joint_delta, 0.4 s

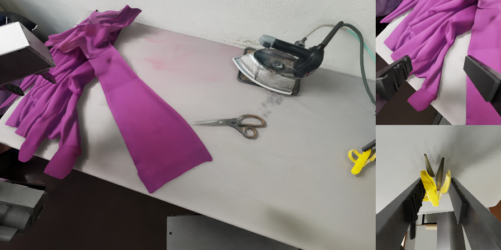R joints 120 -59 -87 -77 55 127 74, 361 -362 30, -38 45 -81, -77 -64 0, 30. L joints 47 67 -70 -107 -12 133 -54, 512 523 174, 31 14 -94, 43 -90 0, 68. Camera 239 182 551, 39 -3 -92, -3 -100 2

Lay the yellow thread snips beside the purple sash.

R534443506460473505615470
